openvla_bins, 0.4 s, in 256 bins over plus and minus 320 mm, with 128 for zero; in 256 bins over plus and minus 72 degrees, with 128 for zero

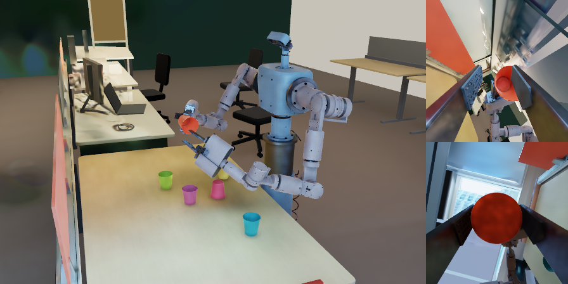R -121 -87 1672, -7 23 -97, -24 94 24, 63. L -99 -20 1589, -76 -57 32, 51 -82 -24, 43. Camera 932, 0 -94 -34

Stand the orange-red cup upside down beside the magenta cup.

128 128 128 128 128 128 141 133 133 115 128 128 128 136
